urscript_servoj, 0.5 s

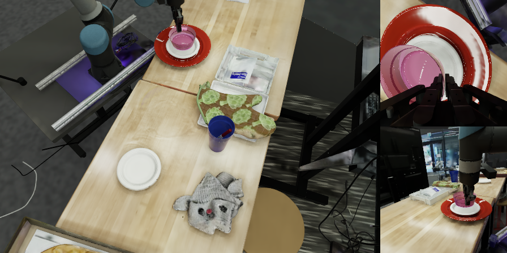R joints -134 -105 129 -117 -106 166, 205 305 76, 23 -15 -96, -82 50 -28, 4. Camera 858 -348 900, -30 34 -89, 75 67 0
servoj([-2.3472, -1.8401, 2.2498, -2.0426, -1.8438, 2.8999])
rq_move(242)

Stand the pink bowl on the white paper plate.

servoj([-2.3539, -1.7978, 2.2931, -2.1255, -1.8317, 2.8938])
rq_move(254)
